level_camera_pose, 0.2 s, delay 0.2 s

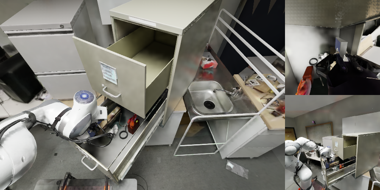R -301 725 388, -24 96 14, -80 -27 53, 21. Camera 1006, 0 75 66, 100 0 0
R425681347476596514420473553021

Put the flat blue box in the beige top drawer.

R422670343476596516420471553000
